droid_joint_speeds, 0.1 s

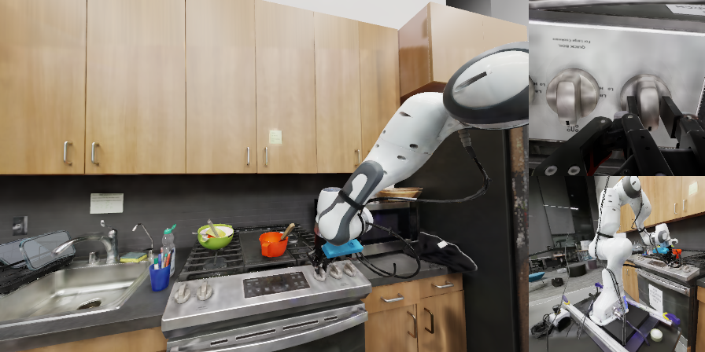R joints 10 12 -20 -133 -3 161 15, 583 -114 242, 25 -14 -96, 37 93 -3, 28. Camera 173 474 605, 80 -60 3, -60 -80 -1

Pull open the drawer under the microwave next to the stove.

[0.06, -0.17, -0.06, -0.05, -0.11, -0.13, 0.07, 0.68]
